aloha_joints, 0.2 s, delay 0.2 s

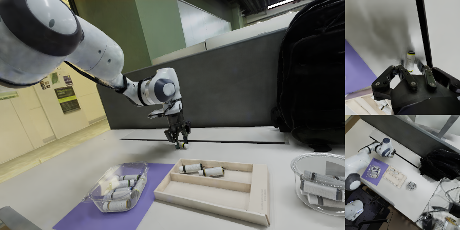R joints 11 69 -13 -59 17 126 107, 764 44 13, -1 1 -100, 93 -37 -1, 45. Camera 154 -334 341, 82 52 -24, 48 -85 -22
[0.197, 1.199, -0.227, -1.030, 0.290, 2.191, 1.865, 0.55]

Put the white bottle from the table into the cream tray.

[0.200, 1.199, -0.230, -1.031, 0.290, 2.190, 1.865, 0.00]
